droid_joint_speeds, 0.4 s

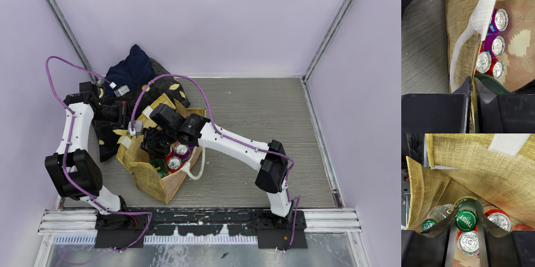R joints 62 113 110 -42 -23 -19, 192 176 214, -5 75 -65, 100 2 -5, 26. L joints 11 92 83 -70 50 25, 306 243 210, 28 -74 -62, -41 -67 62, 4. Camera -175 -2 971, 51 0 -86, 0 -100 0

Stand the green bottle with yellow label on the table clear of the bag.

[-0.06, -0.28, 0.40, -0.42, 0.22, 0.22, 1.00, 0.00, 0.00, 0.00, 0.00, 0.00, 0.00, 1.00]
